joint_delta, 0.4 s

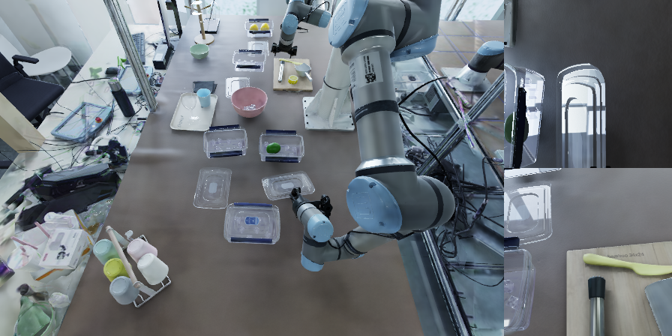R joints 16 -75 130 -132 92 172, 247 -353 140, 2 -51 -86, -99 10 -8, 88. L joints -19 -72 -68 -225 -97 80, 220 565 46, 17 -75 -64, -15 62 -77, 8. Camera 368 1123 1015, 3 -59 -81, -100 -4 0

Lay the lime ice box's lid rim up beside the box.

L517476544479517502524
